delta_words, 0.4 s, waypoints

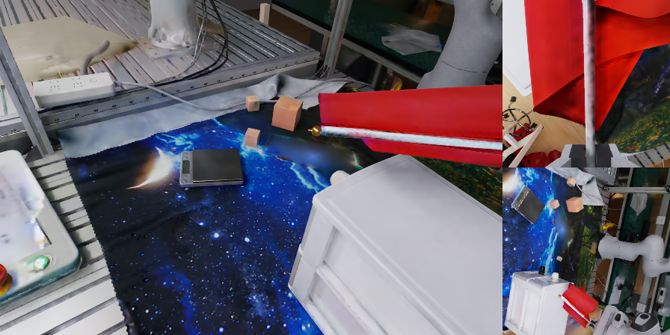R 364 158 228, 23 97 -1, 2 1 100, 7. Camera 453, 4 66 75, 100 -6 0

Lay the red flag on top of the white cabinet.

R left 10 down 41 near 49 tipaway 1 ccw 1 tipright 2 close 7
